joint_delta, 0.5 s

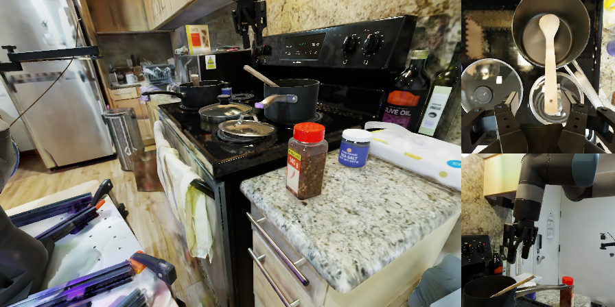R joints -174 -74 74 -100 -91 5, 636 201 233, 17 1 -99, 2 -100 0, 57. Camera 275 -385 213, 38 82 -43, 89 -44 -6

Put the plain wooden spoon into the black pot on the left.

R490504495503494525501
